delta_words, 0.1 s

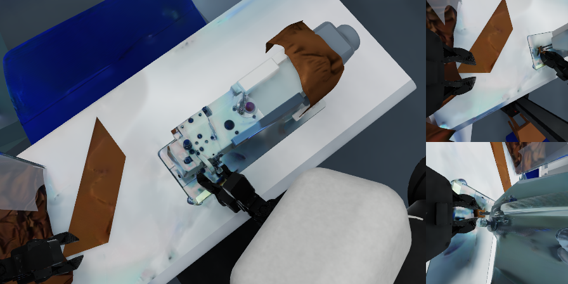R -28 1005 139, -63 55 54, 65 0 76, 25. L -342 960 -73, 38 91 14, 33 0 -94, 35. Camera 1015, 0 98 21, 100 0 0

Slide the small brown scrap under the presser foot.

R down 1 tipaway 0 open 14 L tipaway 0 close 1
